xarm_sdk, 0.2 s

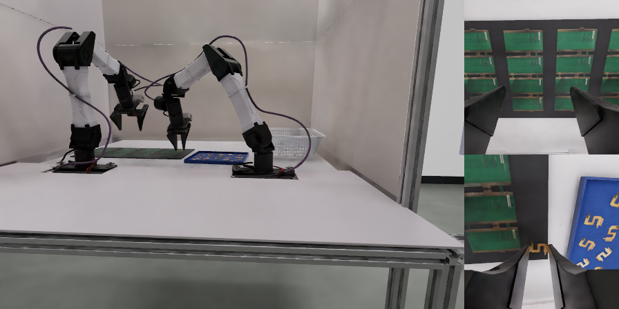R 239 37 44, 39 -7 -92, -4 -100 6, 27. L 334 289 118, 52 -1 -86, -2 -100 0, 94. Camera -890 -273 226, 98 8 -18, 8 -100 0
right.set_servo_cartesian([238.8, 36.6, 43.9, 176.4, -23.0, -0.9])
right.set_gripper_position(242)
left.set_servo_cartesian([333.6, 289.5, 118.3, -179.7, -31.1, -1.3])
left.set_gripper_position(844)

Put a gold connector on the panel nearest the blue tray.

right.set_servo_cartesian([251.4, 56.0, 41.7, 179.1, -24.0, -0.5])
right.set_gripper_position(181)
left.set_servo_cartesian([333.7, 289.4, 118.3, -179.7, -31.1, -1.3])
left.set_gripper_position(850)
